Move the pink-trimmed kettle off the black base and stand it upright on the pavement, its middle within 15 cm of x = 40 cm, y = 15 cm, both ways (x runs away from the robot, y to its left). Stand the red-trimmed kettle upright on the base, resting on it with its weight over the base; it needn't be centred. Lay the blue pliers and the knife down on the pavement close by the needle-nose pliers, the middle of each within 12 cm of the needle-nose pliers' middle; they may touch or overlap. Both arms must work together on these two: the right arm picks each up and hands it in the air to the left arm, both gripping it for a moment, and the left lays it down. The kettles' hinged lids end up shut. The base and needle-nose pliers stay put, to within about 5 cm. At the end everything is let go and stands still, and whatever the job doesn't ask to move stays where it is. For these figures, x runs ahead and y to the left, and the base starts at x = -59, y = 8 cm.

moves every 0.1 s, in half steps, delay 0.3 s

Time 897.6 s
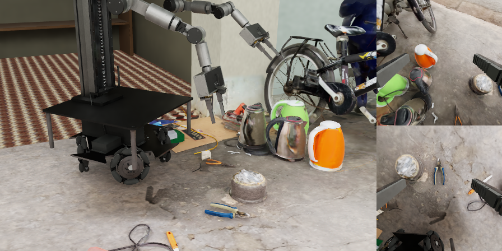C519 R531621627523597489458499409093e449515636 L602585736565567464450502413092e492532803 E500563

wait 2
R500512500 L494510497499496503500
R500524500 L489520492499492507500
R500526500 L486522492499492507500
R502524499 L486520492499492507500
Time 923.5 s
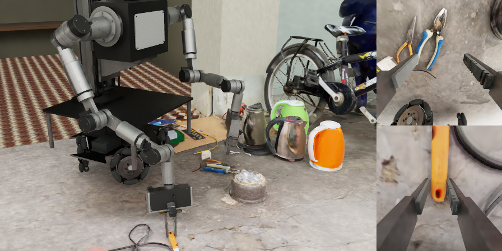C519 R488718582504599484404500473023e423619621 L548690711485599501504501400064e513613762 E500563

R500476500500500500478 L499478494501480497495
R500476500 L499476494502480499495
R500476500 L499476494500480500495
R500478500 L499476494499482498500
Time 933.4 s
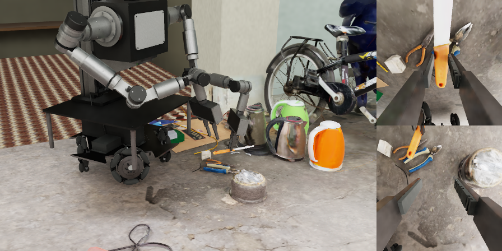C519 R531664687528594520561499420046e453604633 L553694724479598499519503402020e517614770 E500563

L508516523498512501490
L506516524499514503490
L505514522501514502490
L505514522501514502490
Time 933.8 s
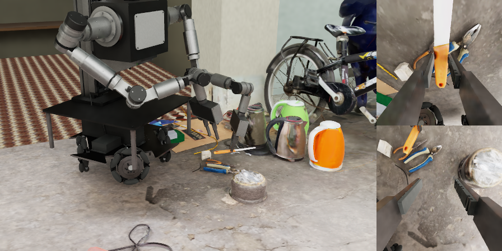C519 R531664687528594520561499420046e453604633 L555697728478598500508502400020e519614772 E500563

L507514521499514503490
L507514521499514503490
L505514522501514502490
L505516522501514502490
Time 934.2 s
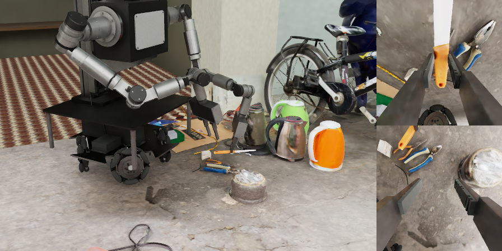C519 R531664687528594520561499420046e453604633 L555700733476597503497502400020e521614775 E500563

L507516521499514503490
L507514521499514503490
L506514524499514503490
L506514524499512503490
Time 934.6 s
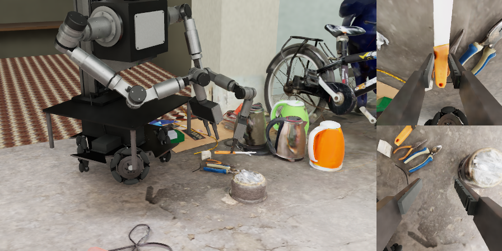C519 R531664687528594520561499420046e453604633 L557703738475597506486502401020e524614777 E500563

L507514521501512502490
L507514521501514502490
L507514521499514503490
L507516521499512503490
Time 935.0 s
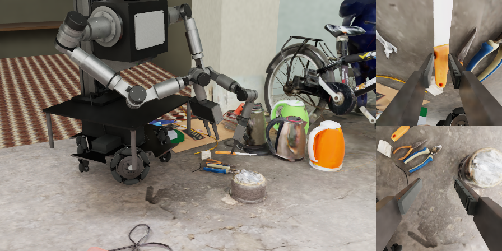C519 R531664687528594520561499420046e453604633 L558707744473596508474501403020e527613779 E500563

L506516519501512502490
L505518518501512502490
L503520514498510501490
L502524512498508501490
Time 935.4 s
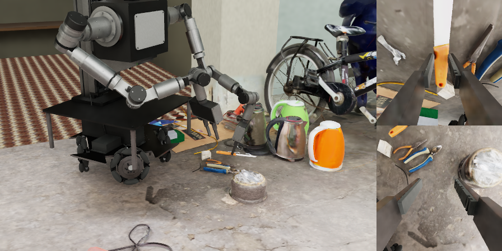C519 R531664687528594520561499420046e453604633 L559710748472596511466501406020e529612780 E500563

L501526506
L501524502
L502512499
L501510497
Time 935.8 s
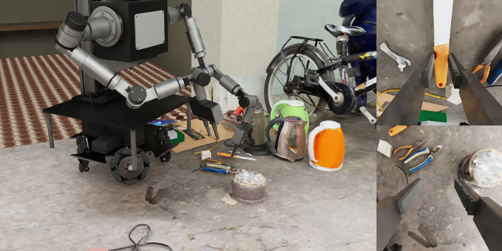C519 R531664687528594520561499420046e453604633 L560714751472595512459500409020e530611780 E500563

L500516500500500500489
L500510500500500500538
L502502499500500500538
L503500496499500498529
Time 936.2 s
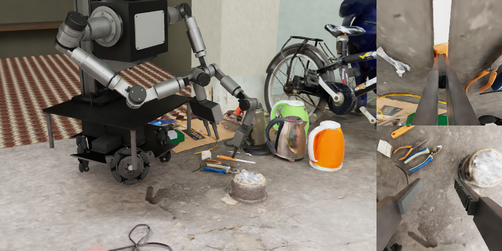C519 R531664688528594520561499420046e453604633 L560718752472595512459500409000e532609778 E500563

L499502494499500498517
hold
hold
hold
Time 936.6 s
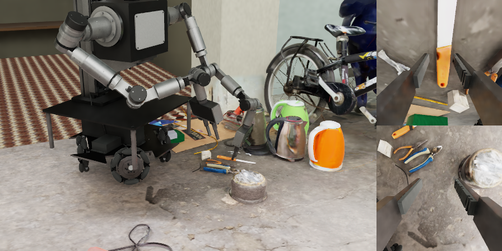C519 R531664688528594520561499421046e454604633 L561718751473596512459500409036e532609778 E500563

hold
L502494499
L500486500
L500486500
L499490503
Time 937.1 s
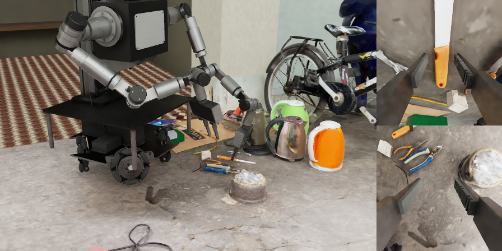C519 R531664688528594520561499420046e453604633 L561717751473596512459500409038e532609777 E500563

L501490502
L498490501
L498490501
L499492503500500500517
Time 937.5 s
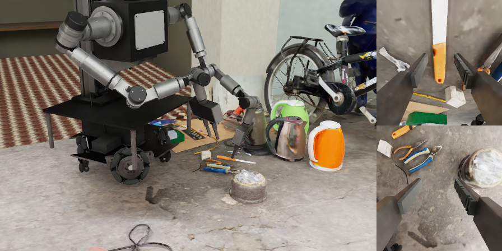C519 R531664688528594520561499420046e453604633 L561714750473596512458500409038e531610779 E500563

L501494502500500500517
L500494500501498502507
L500492500
L500492500
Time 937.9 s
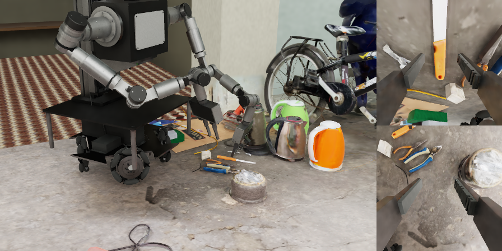C519 R531664688528594520561499420046e453604633 L561712750473596512458500409055e530611780 E500563

L500494500
L501496502500500500521
L500494500500500500521
L500492500500500500512
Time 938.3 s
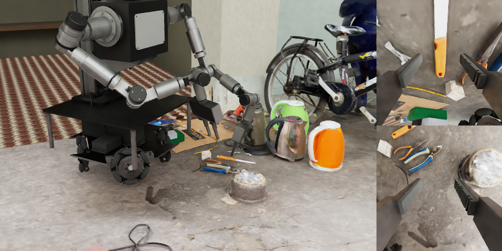C519 R531664688528594520561499420046e453604633 L560711751472595513459500409055e530611781 E500563

L500494500
L498494501
L500494500
hold
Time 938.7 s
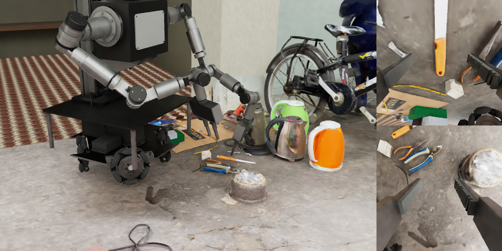C519 R531664688528594520561499420046e453604633 L561709750473595512459500409076e530611781 E500563

hold
hold
hold
L509494504497502499500e502502508
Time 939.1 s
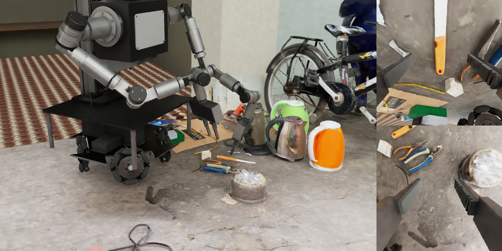C519 R531664688528594520561499420046e453604633 L561708750473595512459500409076e530611782 E500563

L535474506489510497500e514496526
L566448512481518494500e532488546
L586420519476526493500e545478562
L595394523472536490500e553466576
L594374526470544487500e554456587
L580360529471552484500e549450589
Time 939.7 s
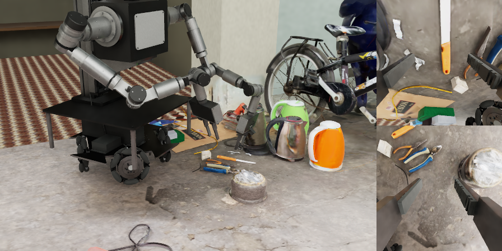C519 R531664687528594520561499420046e453604633 L570700752475597505449491414076e534609789 E500563

L560356531474556482500e544444588
L536368528480554484500e534444579
L519388526485550485500e526448568
L506416519489540488500e516458550
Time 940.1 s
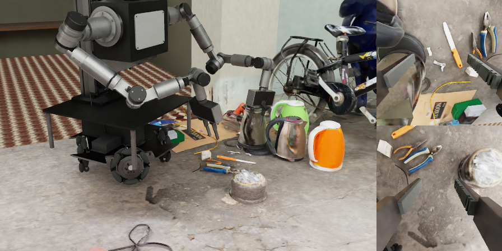C519 R531664687528594520561499420046e453604633 L588672757484598490421481442076e545600807 E500563

L499452514494522494500e507476530
L498484505499508498500e503492510
hold
hold
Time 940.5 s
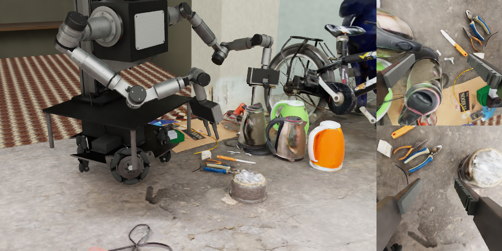C519 R531664688528594520561499420046e453604633 L592648762490598483404485475076e550590820 E500563

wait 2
L502502504e501500502
L505504509500502500500e499500503
L508506519498506501500e498500505
L514508529498508501500e498500508
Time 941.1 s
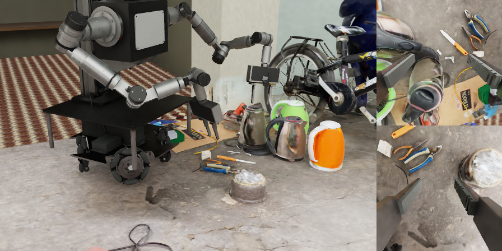C519 R531664688528594520561499420046e453604633 L592648762490598483404485475076e550589821 E500563

L516510537498510501500e496500509
L517512543498512501500e495500512
L518514549496512500500e494498515
L519514556494514501500e493498517
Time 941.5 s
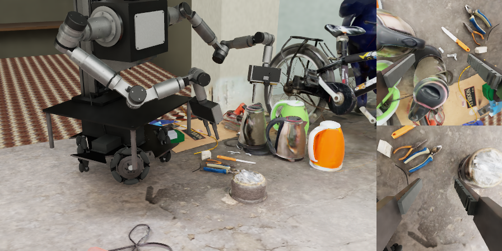C519 R531664688528594520561499420046e453604633 L594649767488598482403485482076e550588822 E500563

L518514558494516501500e494496515
L517514561493516499500e494498515
L514514563493516499500e493498517
L510514565490516499500e493496517
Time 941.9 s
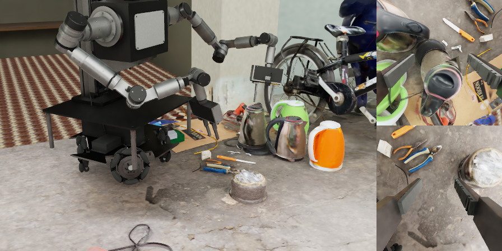C519 R531664687528594520561499420046e453604633 L598652778486597480401484494076e549588825 E500563

L509514566487518498500e492496518
L505514563489518497500e493496517
L503510560489516497500e494496515
L501510556488516495500e494496515
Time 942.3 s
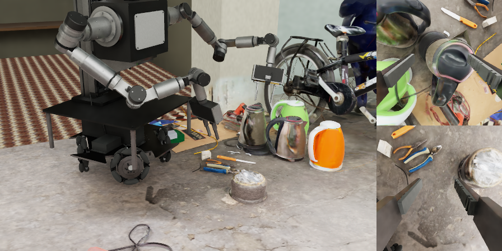C519 R531664687528594520561499420046e453604633 L601654792484596475401485509076e548587829 E500563

L500508550488514495500e494496515
L498508547488514495500e496496514
L496508543488512495500e493496513
L496506539490510494500e493498513
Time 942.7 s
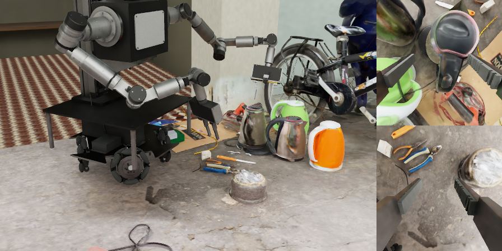C519 R531664687528594520561499420046e453604633 L602657805483594469403490523076e546586832 E500563

L496504530492510493500e494500510
L496504523493508495500e495500507
L498504517495504496500e498498505
L500502509e499500503
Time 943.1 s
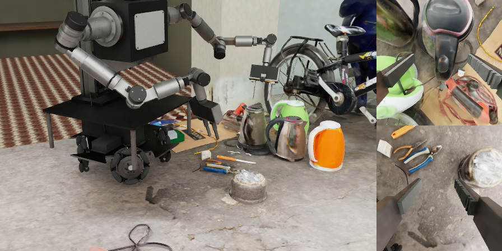C519 R531664687528594520561499420046e453604633 L601658813484591463406497533076e545585835 E500563

L499502503e502500499
hold
hold
hold
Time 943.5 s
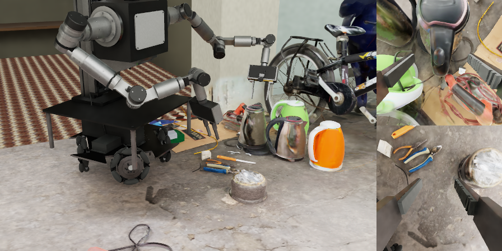C519 R531664688528594520561499420046e453604633 L600658817485591460406500535076e544585836 E500563

hold
L498512496500502500500
L495522491
L496524489498502501500
L494526489
L496524489500502500500
L494524489500504500500
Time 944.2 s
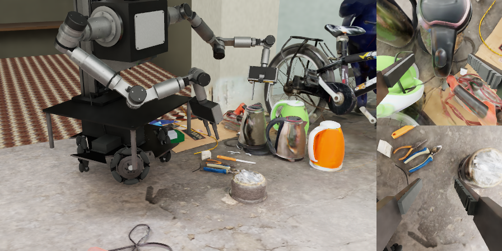C519 R531664688528594520561499420046e453604633 L600662816484590460407500536076e544586835 E500563

L494524489
L497526490
L497526490
L496524489
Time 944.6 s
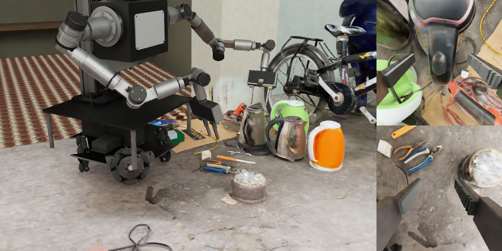C519 R531664688528594520561499420046e453604633 L599666813484590460407500538076e544587834 E500563

L494524489
L494524489
L494526489
L496526489
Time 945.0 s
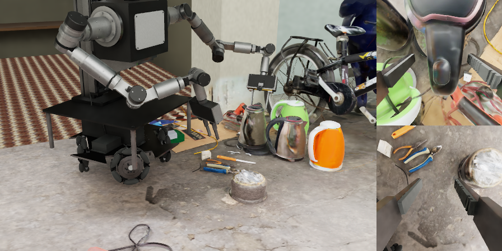C519 R531664688528594520561499420046e453604633 L599671811484590460407501538076e543589832 E500563

L497524490
L495522491
L496518493
L498516492
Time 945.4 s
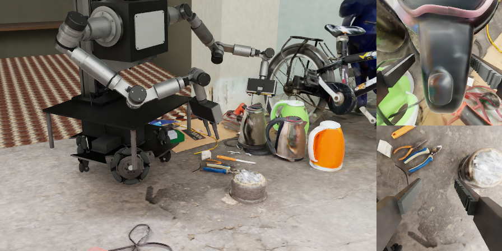C519 R531664688528594520561499420046e453604633 L597677809484590460407500538076e543591830 E500563

L500510496
hold
L500500500500500500460
L500502500500500500460
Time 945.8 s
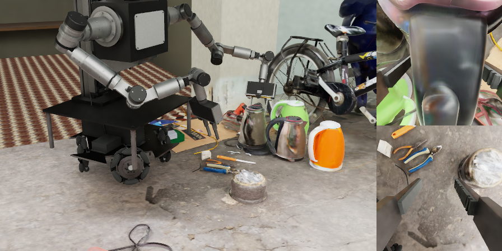C519 R531664688528594520561499420046e453604633 L597680807484590460407500538076e543592829 E500563

L500502500500500500460
L499500498500500500460
L499500498500500500460
L500502500500500500460
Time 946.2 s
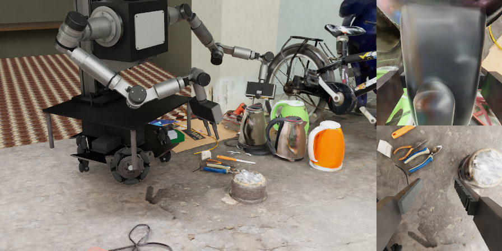C519 R531664688528594520561499420046e453604633 L597680808484591461407500538047e543592829 E500563

L499502498500500500460
L499488498
L499478498
L496476497
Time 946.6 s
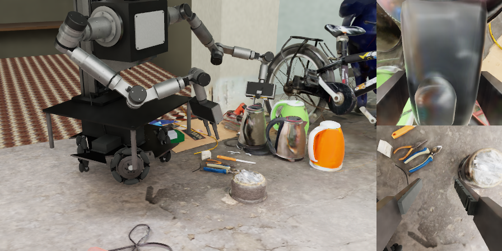C519 R531664688528594520561499421046e453604633 L597680808484591461407500538041e542592829 E500563

L497476495
L493478492
L492480490
L492480490
